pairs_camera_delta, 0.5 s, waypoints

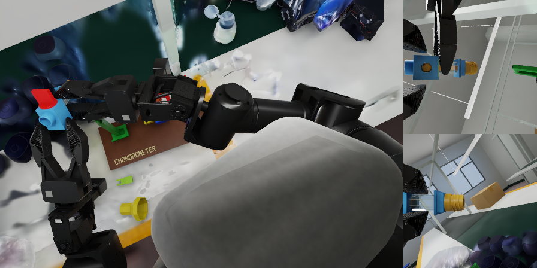R -288 -66 541, -99 1 13, 10 72 68, 24. L -290 -23 528, -5 -97 -23, -99 3 11, 49. Camera 873, 0 -20 -98

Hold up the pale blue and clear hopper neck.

R: position x=+0 y=+0 z=+0 rotation rx=+0.0 ry=-0.1 rz=-0.1 grip=-24 | L: position x=+1 y=-7 z=-2 rotation rx=-0.2 ry=+0.2 rz=+0.2 grip=+1
